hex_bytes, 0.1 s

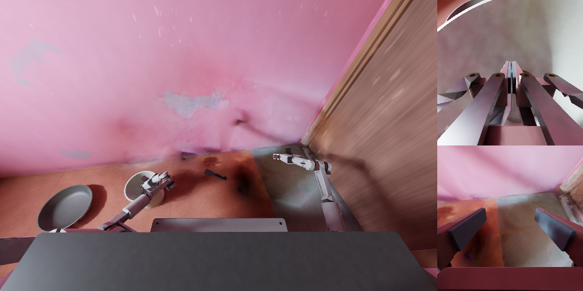R 399 789 579, -1 71 70, 100 1 1, 78. L -523 951 436, -70 70 12, 37 21 91, 2. Base. Camera 1085, 0 77 64, 100 1 0

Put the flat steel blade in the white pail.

800800800800800800009800800800800800800793800800800
